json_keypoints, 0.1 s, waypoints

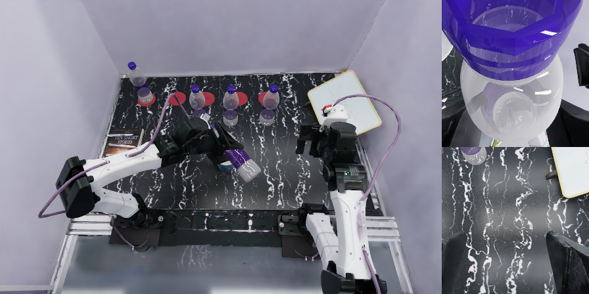R 226 -298 248, 86 2 -51, 2 -100 0, 91. L 199 -36 209, 44 -72 -54, 22 -49 84, 58. Camera -214 -38 958, 49 5 -87, 6 -100 -3
{"right": {"points": [122.5, -300.6, 309.4, 224.3, -242.5, 248.2, 227.0, -353.2, 247.8]}, "left": {"points": [146.3, 50.5, 273.7, 207.2, -55.6, 242.4, 189.8, -17.1, 176.4]}}

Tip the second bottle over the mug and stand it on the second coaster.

{"right": {"points": [122.9, -299.5, 309.7, 224.8, -242.1, 248.1, 226.9, -352.9, 248.0]}, "left": {"points": [165.5, 83.9, 289.8, 228.3, -5.5, 236.6, 225.6, 18.4, 206.8]}}
